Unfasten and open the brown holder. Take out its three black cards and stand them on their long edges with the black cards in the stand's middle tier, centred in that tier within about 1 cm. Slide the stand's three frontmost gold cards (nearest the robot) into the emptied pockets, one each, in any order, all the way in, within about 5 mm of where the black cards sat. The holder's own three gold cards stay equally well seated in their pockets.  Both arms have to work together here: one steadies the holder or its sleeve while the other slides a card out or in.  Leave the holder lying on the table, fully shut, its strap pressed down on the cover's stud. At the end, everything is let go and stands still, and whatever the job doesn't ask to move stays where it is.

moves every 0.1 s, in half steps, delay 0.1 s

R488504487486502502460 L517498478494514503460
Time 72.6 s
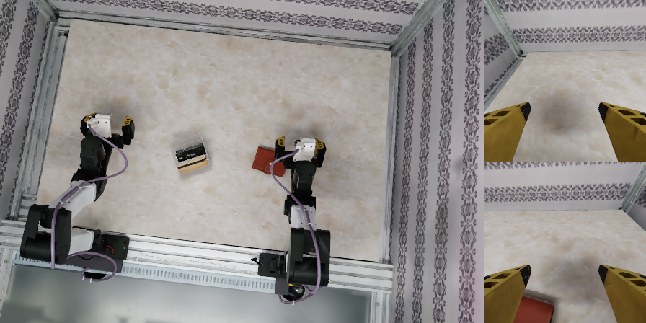C579 R542841332505546589600502493093 L397836350506539592600503492093

R477508475470506504460 L537496455491528505460
R466508466459506507477 L550492433487540508460
R466496468457510507500 L561490424487548510460
R473504463453514508500 L569498419483552512460
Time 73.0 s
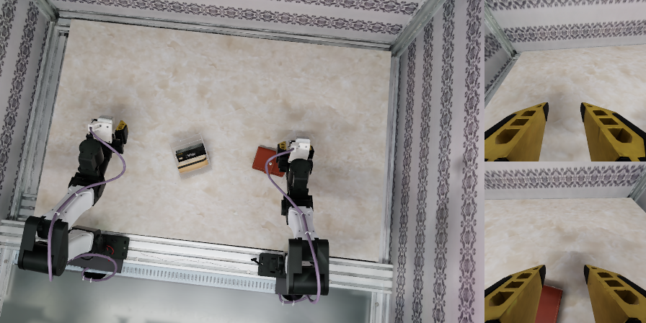C579 R537842329503557582600503494052 L400835345514542590598504482034

R474518453446516506500 L568512413477554513476
R475524445444518507500 L568518409475554513495
R475518445444518505500 L566516409475554513500
R475512445446518504500 L568512409477554513500
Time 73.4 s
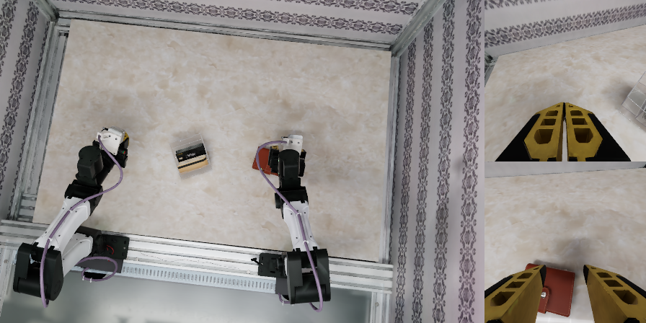C579 R531843325503575566599505490051 L409833335533549581591506459000

R475512445446518504500 L566504411479554513500
R477522440442518503500 L566492415481554510500
R476528434440518503500 L565480420483554510500
R478524436442516501500 L559480424485550508500
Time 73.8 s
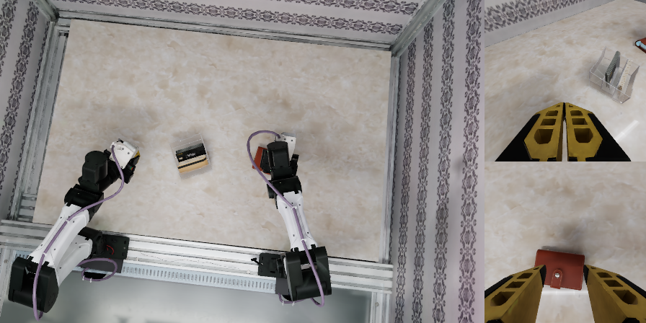C579 R526843320503588547599505484051 L418835323547560564578506437000

R481516440448514502500 L552482429487544508500
R483512446456512501500 L543486436489538505500
R489508455468510502500 L529484454494528503500
R487506459472508501500 L526480465496524500500
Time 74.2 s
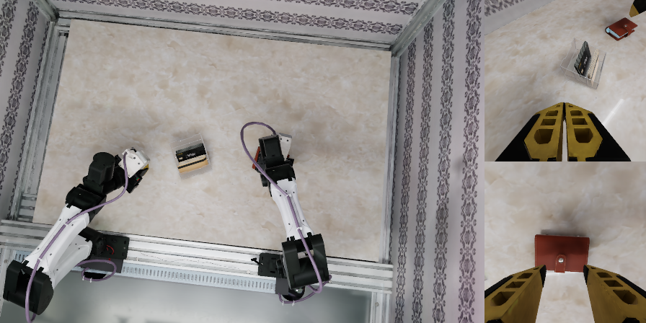C579 R523845316505596527597501478051 L426835315556567549564503423000

R488502465474506503500 L524476469498522500500
R484500472476506503500 L527472471500522498500
R484500472478504503500 L525474475500520498500
R484502472478504503500 L521476475500518498500
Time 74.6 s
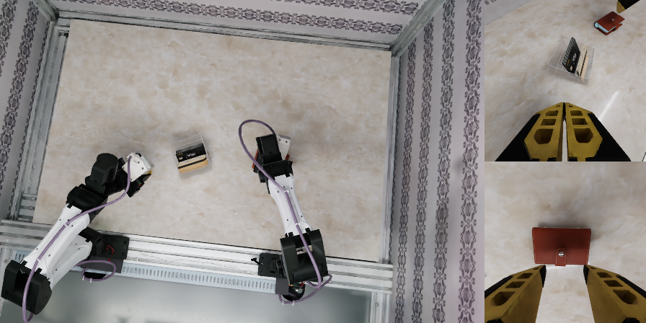C579 R522846313505598520597500475051 L428835311558569542557502418000

R485500474478504503500 L521474477500516498500
R487500475480504502500 L521474477500516498500
R487498475480504502500 L522474479500516498500
R489498475482502502500 L518476484500514498500
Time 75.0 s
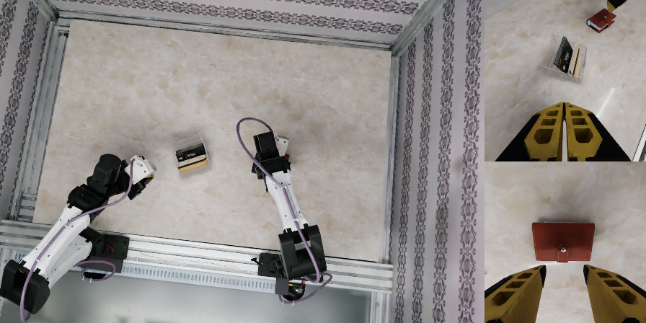C579 R520847312505599514597499474051 L430835308560571538553501415000

R491498479486502502500 L513478488500510498500
R494498481488502501500 L511480491500508496500
R494496481490502501500 L511482491500508496500
R494496481490502501500 L511482493502508496500
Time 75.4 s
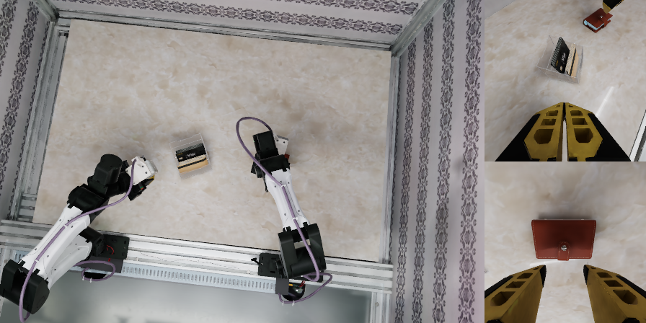C579 R520847312504599511596499473051 L431834308560571536551501414000

R494498485490500501500 L509482493502506496500
R499498488492500501500 L509484495502506498500
R499500492 L505486495
R501500494 L504490498
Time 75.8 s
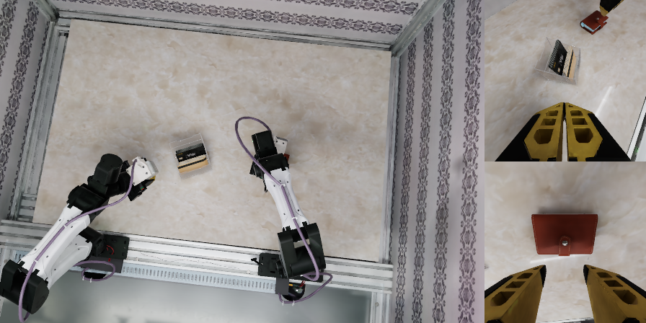C579 R519846310503600508596499473051 L432833307562571535549500413000

L500496498
hold
hold
hold
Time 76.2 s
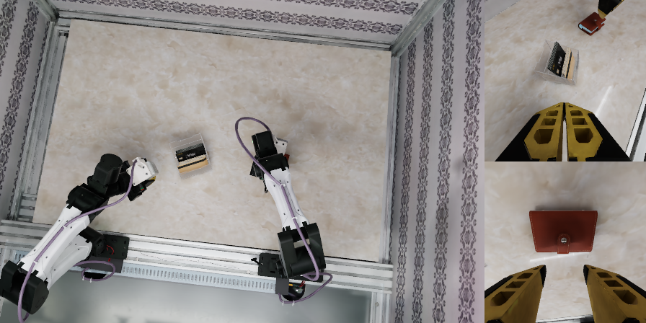C579 R519846309503600506596498473051 L432832307562570534548500412000

hold
hold
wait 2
R501514510502500500489
R504526516502500500489
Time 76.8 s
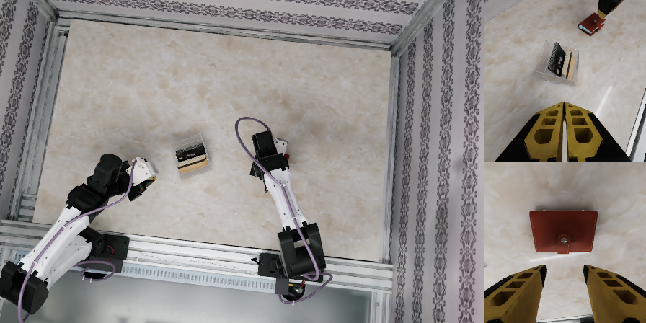C579 R519846309503600506596498473048 L432832307562570535548501412000

R505534522502498500494
R502530520
R502526520506498501500
R504524518506498501500
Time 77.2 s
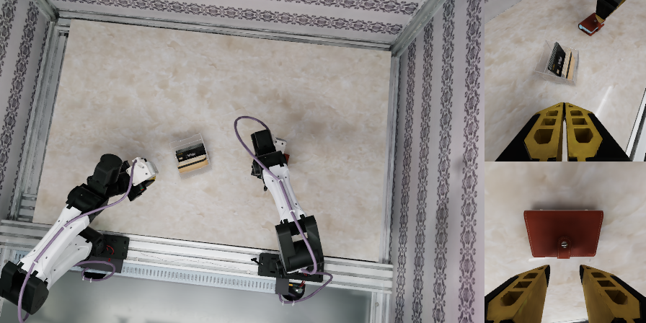C579 R519850310504600504596497473040 L432832307562570535548501412000

R504526514
R505528509
R506530503
R508532499
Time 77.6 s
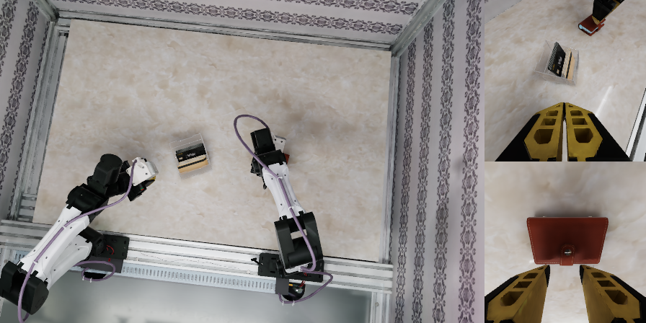C579 R518852312504600506596498473040 L432832307562570535548501412000

R508530497
R508524499
R506520499
R506516499
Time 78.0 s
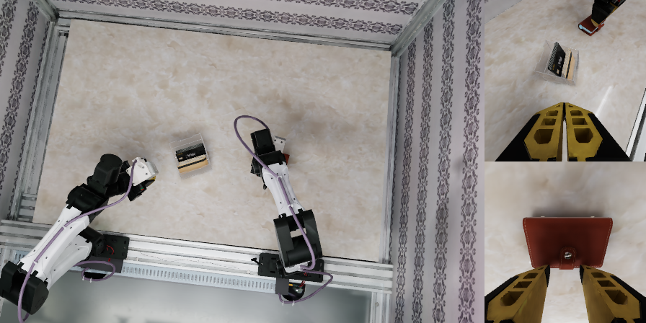C579 R518854312504600506596498473040 L432832307562570535548501412000

R508516497
R508516497
R508516497
R506514497
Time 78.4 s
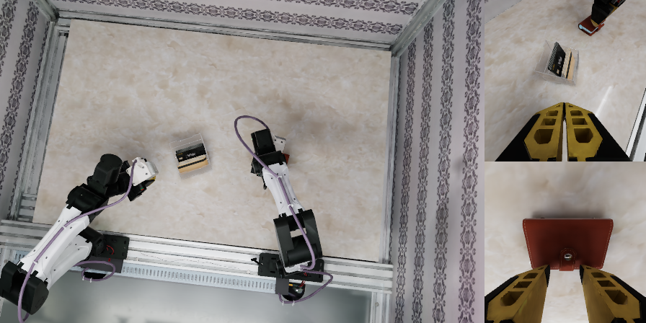C579 R519854312504600506596498474040 L432832307562570535548501412000

R504508500
R502504500
R502504500
R502504500
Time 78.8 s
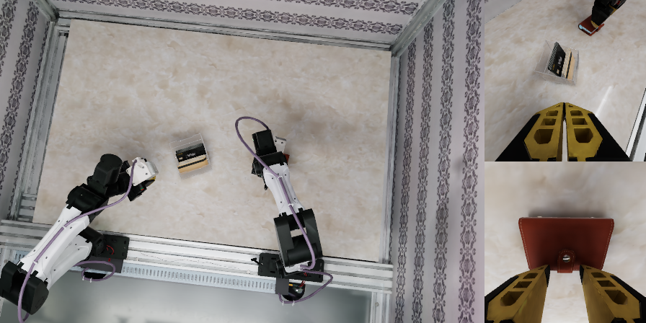C579 R519855312503600506597499474040 L432832307562570535548501412000

hold
R502504500500500498495
R502504500500500498495
R502504498500500500492
R502504498500500500492
R502504498500500500492
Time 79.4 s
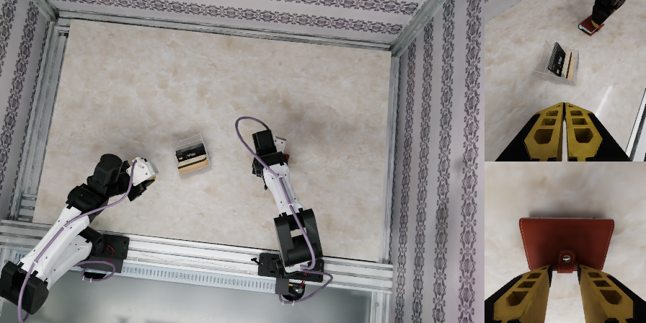C579 R519855312503600507597499474032 L432832307562570535548501412000

R502504498500500498492
R500504498500500498492
R500504498500500498492
R500504496498500500492
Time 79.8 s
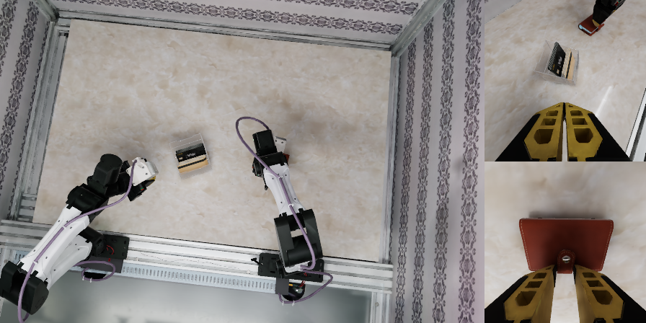C579 R519855312503600507597499475023 L432832307562570535548501412000

R500504496498500498492
R500504496498500498495
R502504496498500498495
R502504496498500498506
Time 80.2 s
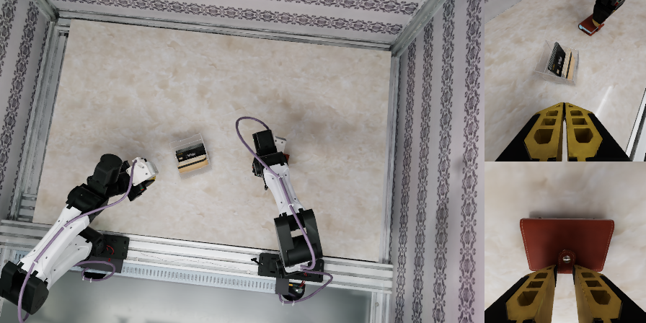C579 R519855312503600507597499475021 L432832307562570535548501412000

R502504496
R500504496
R500504496
R502504496
R502504496
R500504496
R502504496
R502488496 L515502492492502499500
R502474496 L528504483484504498500
R490460485 L539506475475504497500
R479444476 L544506477471502495500
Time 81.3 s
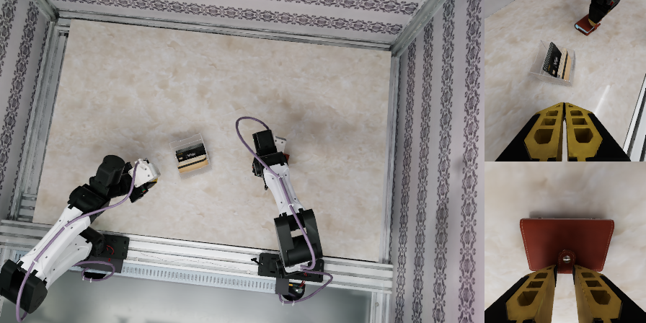C579 R519855312503600507597499475021 L434833304563571531546498411000

R462442456500506500500 L546496478471502495500
R446440440502512500500 L546490480471502493500
R454446451504514500500 L537488486477502493500
R461462440502520498500 L534492482475502495500
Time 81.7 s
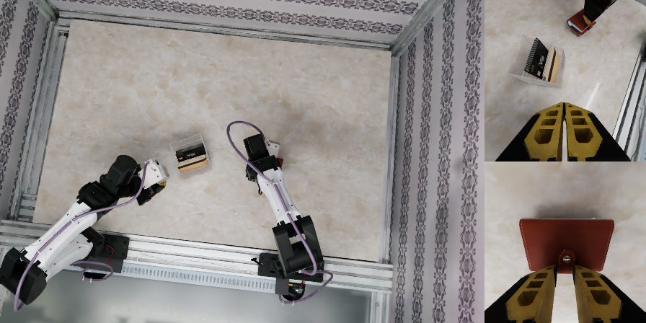C579 R512851307502600506597500476021 L440835301564574521544488411000

R464476432500524496500 L538492479473504495500
R468478435499524494500 L538492479475504495500
R464474434503524496500 L538492477473504495500
R464472438505528495500 L537494475471504495500
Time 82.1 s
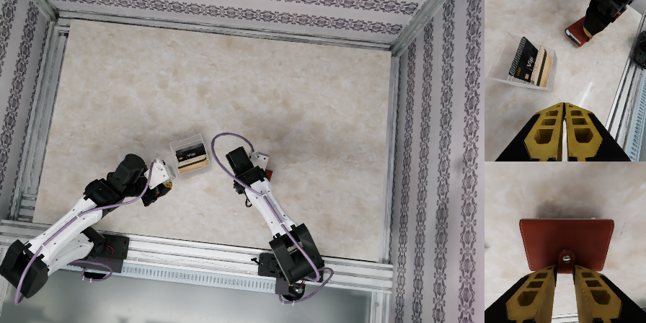C579 R504851298502600504596500471021 L445835299565575514542480412000

R471472441505526495500 L536492480473504495500
R467472442505528495500 L538496479473504495500
R469474439505530493500 L540500477471504495500
R475476443505528493500 L540498479473504495500
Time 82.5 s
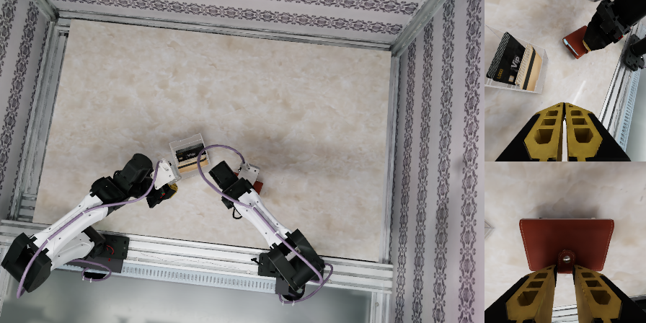C579 R495850290502600504593500464021 L449836296566575506541471413000

R472476439503528494500 L548506484475504495500
R472478437505530493500 L557510487475504493500
R479478446505526493500 L554510494479504492500
R487490457505522493500 L560512495478504488500
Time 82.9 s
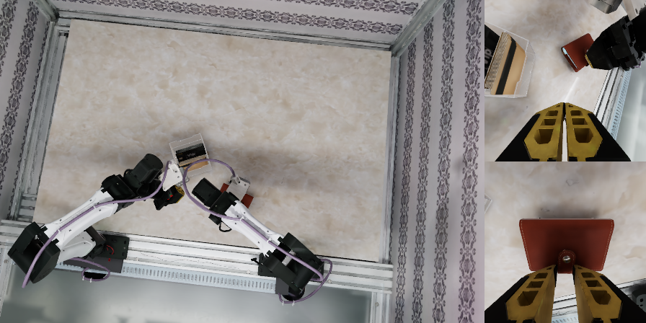C579 R487850280502600504590500457021 L454841292565576496540461417000

R494500468505518491500 L570512496478504487500
R499508478505514491500 L576516495476506487500
R504514481505510491500 L572514495478506488500
R507512493505510493500 L564506498480504488500
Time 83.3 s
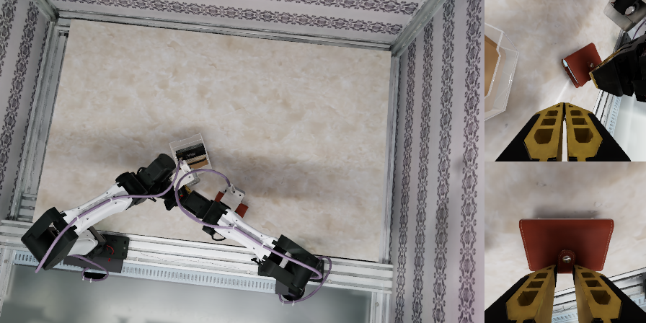C579 R484852274503600503588499453021 L461847290565575486538453421000

R504502500507508495500 L550496500486504488500
R500500504507506495500 L544496501487502490500
R502498504507504495500 L540498499487502492500
R504500503507504495500 L538502499487504492500
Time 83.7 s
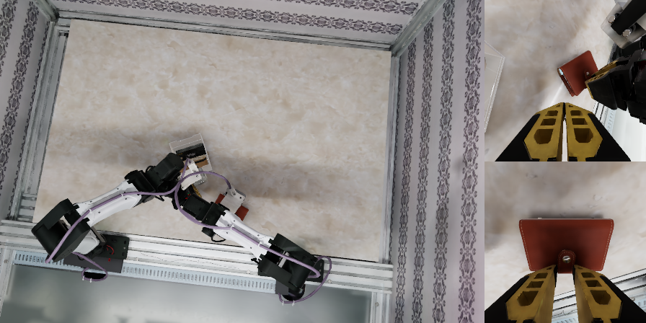C579 R484854273504600503587498451021 L466849290567572482536448423000

R506498503507502495500 L536502498487504493500
R506498503507502495500 L534502498489504493500
R504500503507502495500 L534500498489504493500
R504500503507502495500 L534502498489504493500
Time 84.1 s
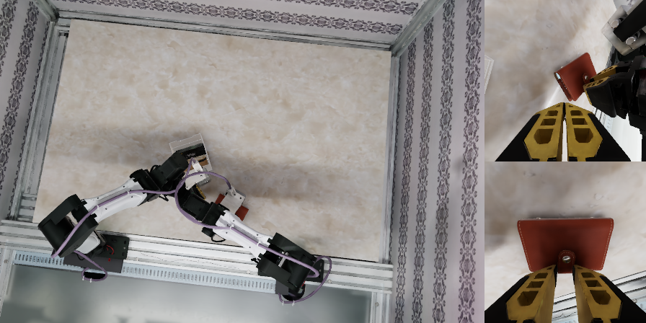C579 R484855273504600503587498450021 L469851289567571479535445425000

R504500503507502495500 L530500498489504493500
R504500503505502495500 L524498499491504495500
R506500503505502495500 L520494500493502495500
R506500503505502495500 L520494500493502495500
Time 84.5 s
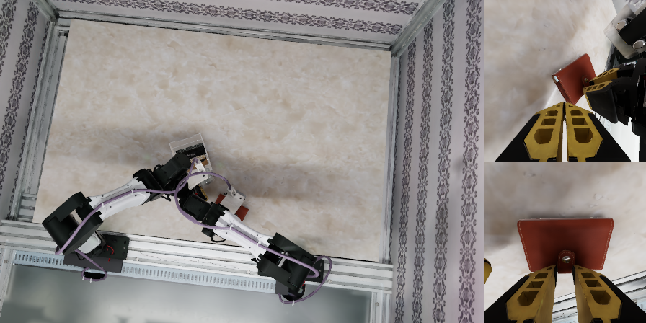C579 R484855273504600503587498450021 L471852289568570478535443426000

R504500503505502495500 L518494500493502495500
R504500503505502495500 L516496500493502495500
R504500503 L514496500494502497500
R504500503 L508498499
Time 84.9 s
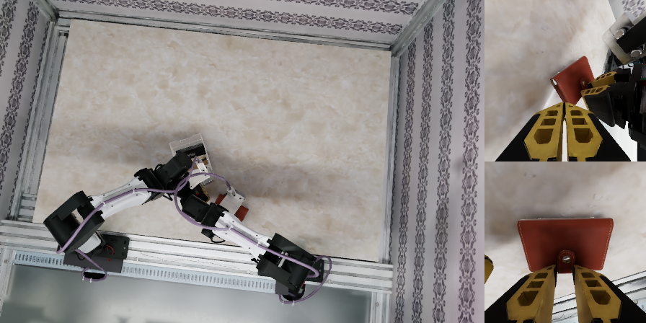C579 R484855273505600505587498450021 L472852289569569476534441427000

R504500503 L504498500
R504500503
R504500503
R504500503
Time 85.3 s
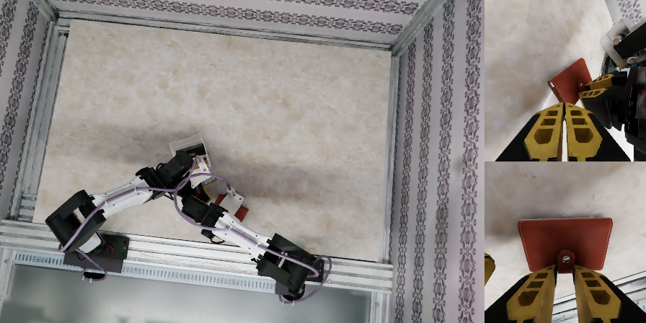C579 R484855273505600505586498450021 L473851289569568475532440427000

R504500503
R504500503 L509508491
R504500503 L520512485
R504502503 L526514481
R504500503 L519512490
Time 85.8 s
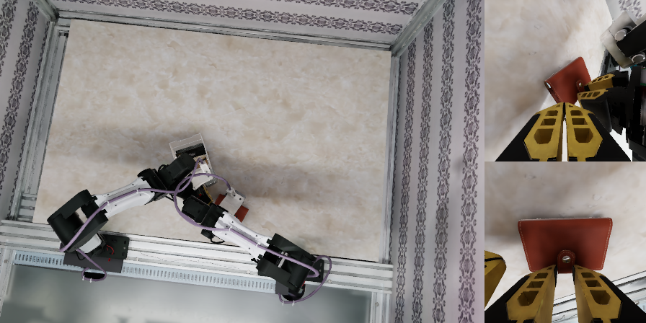C579 R484855273505600505586498450021 L475852287569567473532438428000

R504500503 L514512500506496499500
R504500503 L513514505506496501500
R504500503 L510520503506496501500
R504500503 L506518501506496503500
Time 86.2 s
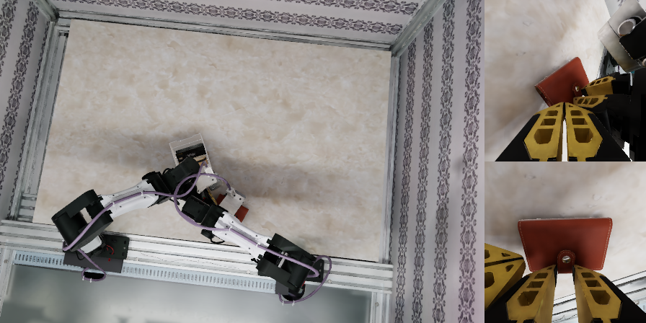C579 R484855273505600505586498449021 L477854285569567472531438428000

R504500503 L504518502506496501500
R504500503 L504518500
R504500503 L502522500
R504500503 L500520496
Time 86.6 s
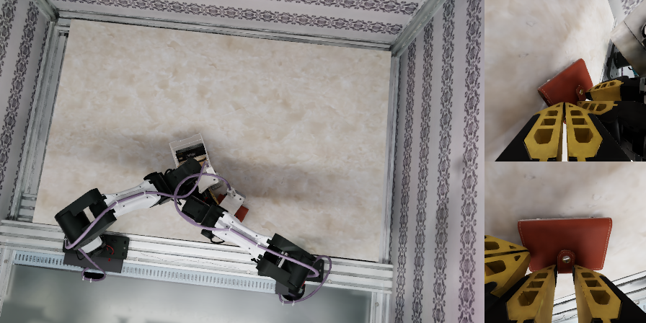C579 R484855273505600506586498449021 L478855286569567474532439428000

R504500503 L495516495
R504500503 L493514495
R504500503 L493514493
R504500503 L493514493
R504502503 L493514493
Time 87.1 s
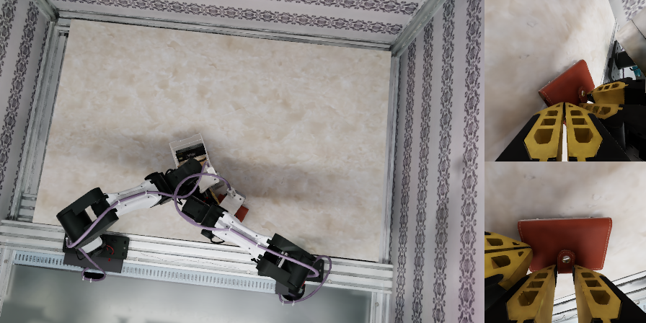C579 R484855273505600506586498449021 L479856286569567474532439428000

R504500503 L493514493
R504500503 L493514493
R502498502511496493500 L493514493
R502496498521494487500 L493514493
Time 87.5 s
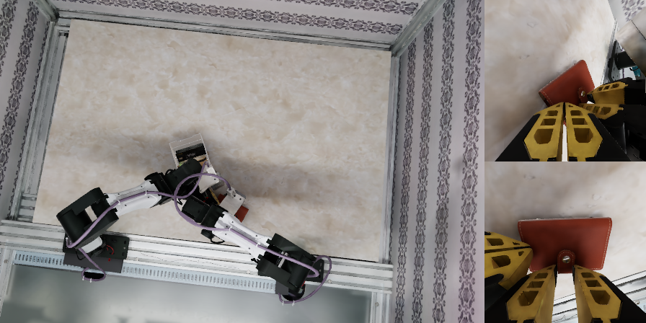C579 R484855273505600506586498449021 L479856286570567475532439428000

R502494498528494483500 L493514493
R500494496530494482500 L491514493
R499492494528496483500 L491514493
R499492492528496481500 L491514493
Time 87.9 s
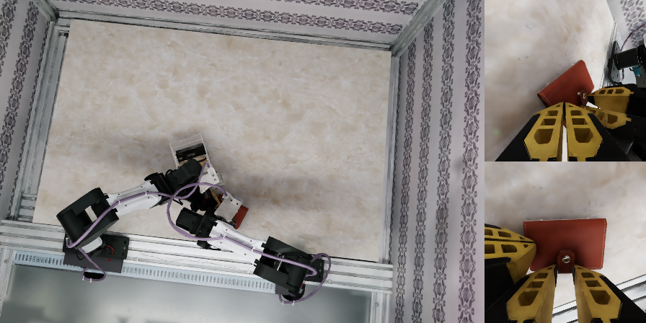C579 R484855273513597521587499450021 L479856286570567475532439427000

R497492488528496481500 L491514495
R494492485528498481500 L489514495
R494494481522498483500 L487514495499500506500
R491496479516500486500 L488514497499500506500
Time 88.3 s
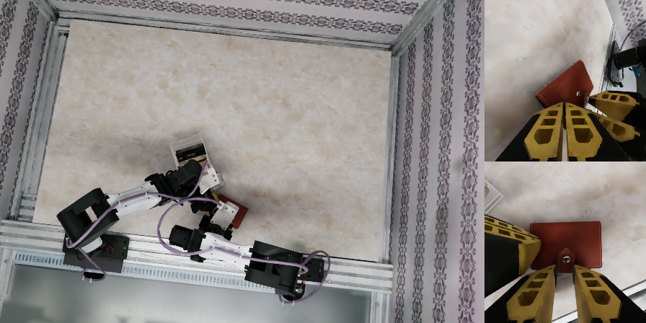C579 R483855272522589540587500451021 L480856286571566475531439427000

R491498477507500491500 L488514497499500506500
R489500473501500494500 L488514497499500506500
R486502469497500494500 L488514497499500506500
R486504467494500497500 L488514497499500506500
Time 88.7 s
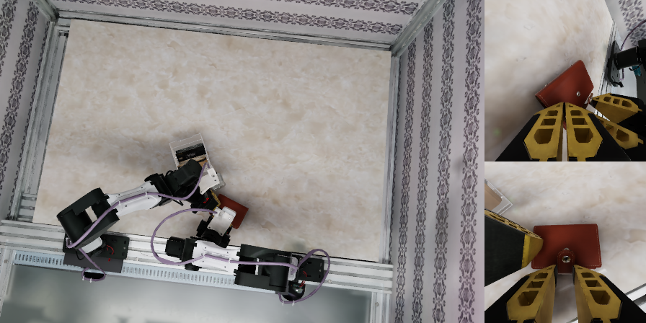C579 R483854271528581551587501451021 L480856286571566475531439426000

R486504467490500499500 L488514497499500506500
R486504469486500502500 L488514497499500506500
R486504471482500502500 L488514497499500506500
R486504471482500502500 L488514497499500506500
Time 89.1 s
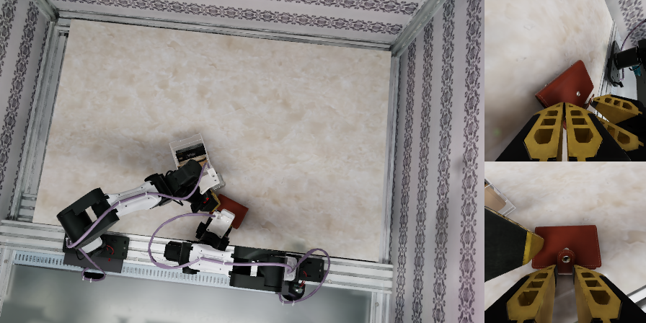C579 R483854271530578555588501452021 L480856286571566475531439426000

R486504471480500502500 L488514497499500506500
R486504469480500502500 L488514497499500506500
R486504471482500502500 L488514497499500506500
R489504473482500502500 L488514497499498506500
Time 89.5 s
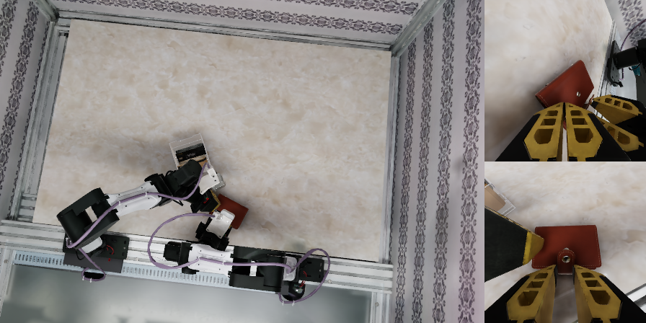C579 R483854271530578555587501451021 L480856285571566475530439427000

R489504473482500504500 L488514499499498506500
R489504473482498504500 L488514499499498508500
R489504475484498504500 L488514499499498508500
R494502485492500501500 L494492499497498506540
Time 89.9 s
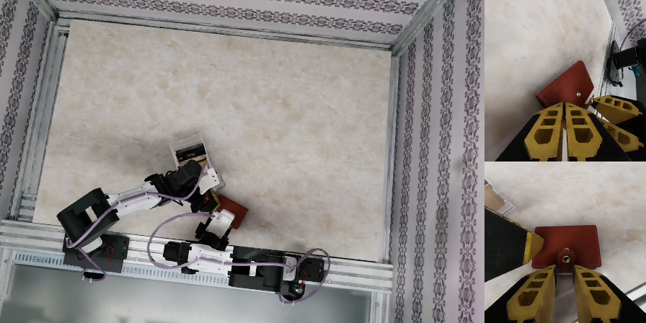C579 R483854271530578554587500451021 L480856285571566475530439427000

R500500496500500500500 L498470500495496505540
R500500496 L490476503486486516540
R498502496 L480490504477476527534
R498502496 L474492501470470534525
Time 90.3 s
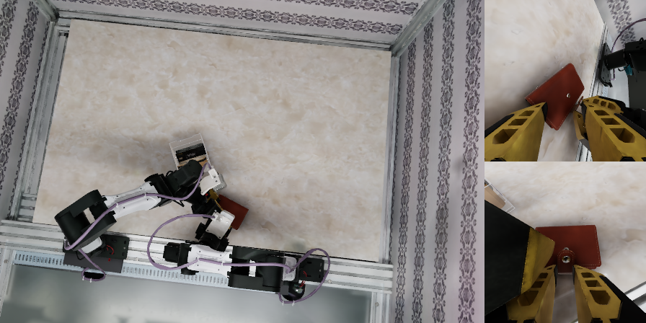C579 R483854271531578555587501451020 L482851283572563471527435429055

R498502496 L464500506465464541509
R498502496 L460502501459462543500
R498502496 L453502496457462545500
R498502496 L454502489457466543500
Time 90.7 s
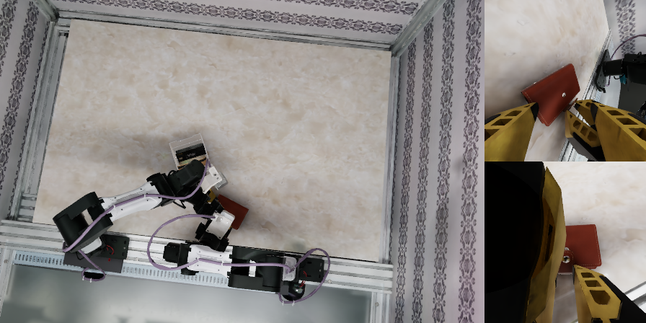C579 R483854271531577555587501450020 L481850283569566471542431442071

R498502496 L460502487459468541500
R498502496 L473494491469476528500
R498502496 L491480505483484512500
R498502496 L501474512492490503500
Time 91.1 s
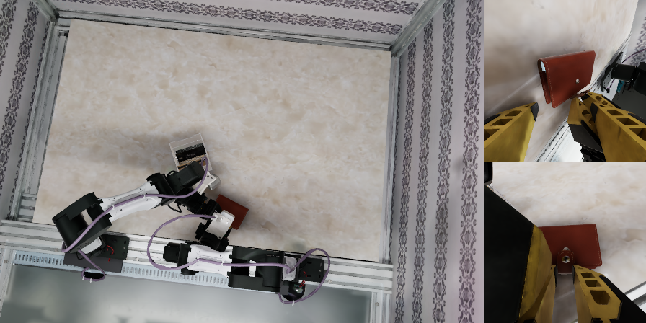C579 R483854271531578555587501450020 L474854279559574467563432461071

L506472513498494498500
L508472513
L508470515
L508472513
